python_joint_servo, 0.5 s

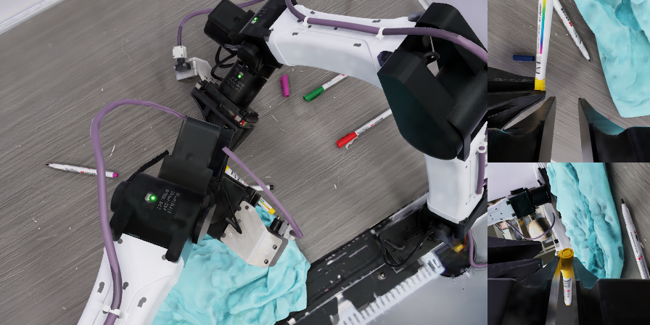R joints 19 122 83 -48 -65 10, 287 -36 108, -29 87 -41, 2 -42 -91, 13. L joints -51 103 87 -62 12 102, 243 -2 138, -4 -30 -95, -44 86 -25, 24. Camera 146 0 759, 16 -10 -98, -53 -85 0
right.servo_j([0.333, 2.122, 1.452, -0.845, -1.141, 0.169])
right.gripper.move(0.013)
left.servo_j([-0.897, 1.793, 1.520, -1.080, 0.212, 1.773])
left.gripper.move(0.024)

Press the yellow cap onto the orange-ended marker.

right.servo_j([0.183, 1.736, 1.033, -0.449, -0.814, 0.532])
right.gripper.move(0.000)
left.servo_j([-0.898, 1.788, 1.515, -1.069, 0.216, 1.778])
left.gripper.move(0.025)
